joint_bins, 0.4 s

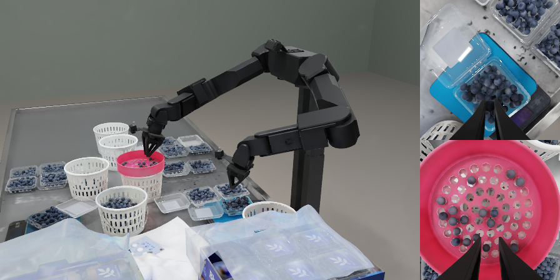R joints -68 -2 70 -45 -61 -38 68, 640 -5 179, 34 2 -94, 9 -100 1, 21. L joints 51 -65 -73 98 67 -14 -54, 399 308 137, 20 -24 -95, -74 -67 1, 10. Camera 997 1681 858, -33 -88 -34, -94 35 0

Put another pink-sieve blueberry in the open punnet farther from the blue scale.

128 128 128 128 127 128 128 57 124 129 127 124 124 127 133 25
